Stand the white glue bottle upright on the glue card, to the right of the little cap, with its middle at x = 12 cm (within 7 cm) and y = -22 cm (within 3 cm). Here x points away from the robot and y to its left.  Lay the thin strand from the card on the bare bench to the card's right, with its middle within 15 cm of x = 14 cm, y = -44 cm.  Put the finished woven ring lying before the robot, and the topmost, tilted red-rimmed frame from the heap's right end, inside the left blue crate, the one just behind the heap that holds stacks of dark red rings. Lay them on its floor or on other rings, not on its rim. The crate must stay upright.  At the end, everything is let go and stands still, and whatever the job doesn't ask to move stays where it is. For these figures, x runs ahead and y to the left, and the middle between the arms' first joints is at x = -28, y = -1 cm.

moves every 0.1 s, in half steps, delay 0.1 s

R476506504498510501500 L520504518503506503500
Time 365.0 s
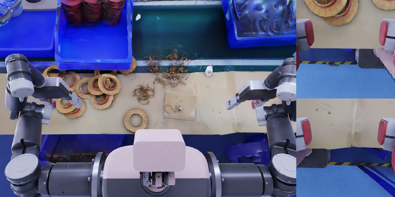C570 R614758335500600502600500501103e635705310 L403756334503600501600497500103e382702311

R455512506497520503500 L536510533506512508500
R429520507495530503491e485492510 L557514549509518513490e532482519
R412524509493536504491e480488513 L568516561510522515493e542478522
R410526510493538504496 L571518566512524516494
R405526513495540505493 L577518567514524516500
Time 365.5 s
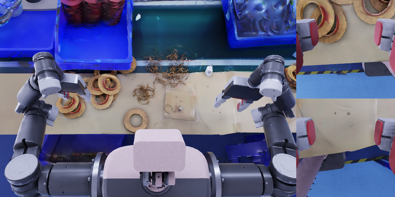C570 R594763337496600498596503472079e628705313 L419759349494599510599507484086e392699315

R403526512495540505500 L575520565512524516500
R404526510493538504495 L575518565512524516494
R402528510493540504488 L575524567512524516493e590506506
R404526510493540504495 L576528563512524516500e592516499
R406528511493538504500 L576542555511520513493
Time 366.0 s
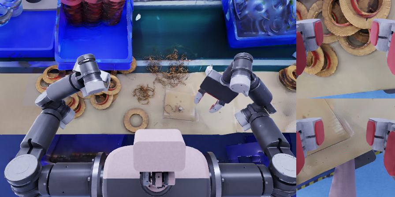C570 R568771341490599495578505438079e612708316 L440765367484596525591524465075e411698318

R406528511493540504493 L568548552511520513500
R406534509493542504491 L549542539509516513510
R406538509493544504500 L538532527506512510500e552528484
R413542507493544504500 L519518514503506505500e538532484
R417544508493544504500 L507510498
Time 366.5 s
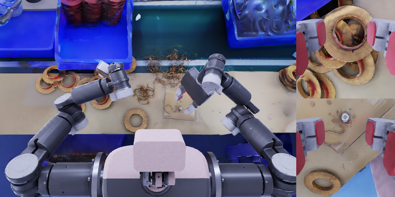C570 R542780344483598495547503412069e598710315 L453773377480592534583535456072e425702316

R436538505493536504500 L499504496
R454528502495526503500 L499502498500500500506
R479514500498514501500 Le512516493
R496504499e501494502 Le513516491
Re505490505 L501500496500500500506
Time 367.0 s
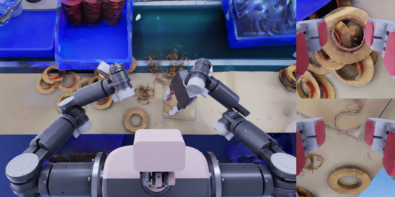C570 R532786345479598495528501404069e591713313 L453774377480592534583535456073e427704315

R504500499
hold
L500500500500500500507
hold
hold
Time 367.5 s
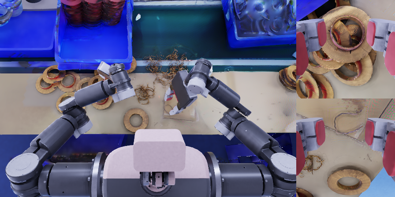C570 R532786345479598495528501404068e592713314 L453774377480592534583535456065e427705314

L498500499500500500507
hold
hold
L500500500500500500507
hold
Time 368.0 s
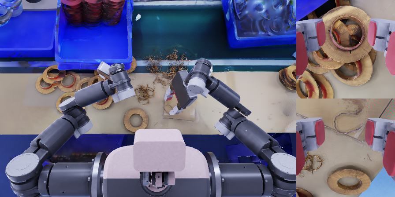C570 R532786345479598495528501404068e592713314 L453774377480592534583535456072e427705314

hold
L500500500500500500506
hold
hold
L500500500500500500507
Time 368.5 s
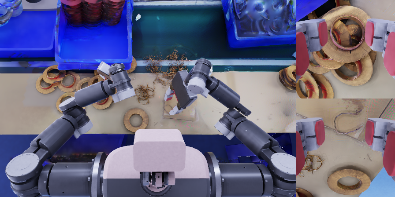C570 R532786345479598495528501404068e592713314 L452774377480592534583535456073e427705314

hold
hold
L500500500500500500507
hold
hold
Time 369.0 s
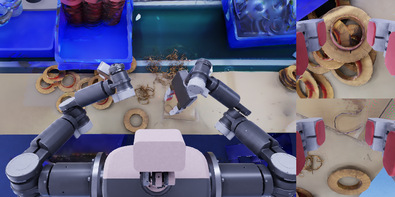C570 R532786345479598495528501404068e592713314 L452774377480592534583535456066e427705314

L500500500500500500507
hold
hold
L500500500500500500506
hold
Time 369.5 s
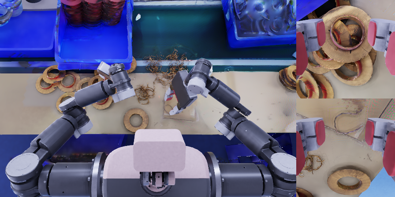C570 R532786345479598495528501404068e592713314 L452774377480592534583535456071e427705314

hold
L499500502500500500506
hold
hold
L500500500500500500506
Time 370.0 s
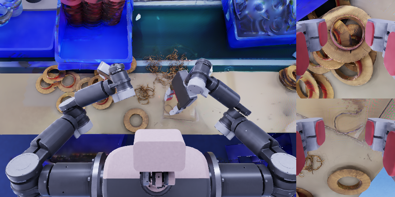C570 R532786345479598495528501404068e592713314 L452774377480592534583535456073e427705314

hold
hold
L500500500500500500506
hold
hold
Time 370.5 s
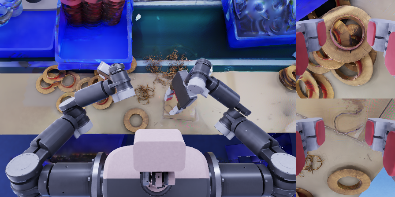C570 R532786345479598495528501404068e592713314 L452774377480592534583535456065e427705314

L500500500500500500507
hold
hold
L500500500500500500506
hold
